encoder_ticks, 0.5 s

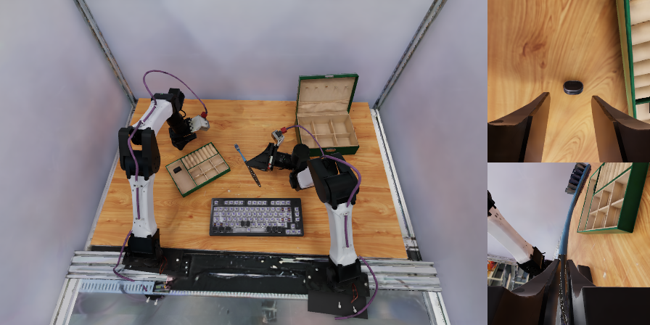R joints 22 131 59 77 -60 75, 360 17 97, 13 99 4, 32 -1 -95, 8. L joints 1 133 114 -68 10 68, 456 318 38, 6 -17 -98, -92 -39 1, 42. Camera -146 -47 954, 50 9 -86, 13 -99 -3
2296,3538,2718,2919,1362,2898,8,2055,3561,3349,1279,2162,2822,42

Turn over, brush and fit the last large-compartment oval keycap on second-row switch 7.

2296,3538,2718,2919,1362,2898,0,2054,3563,3329,1296,2153,2817,42
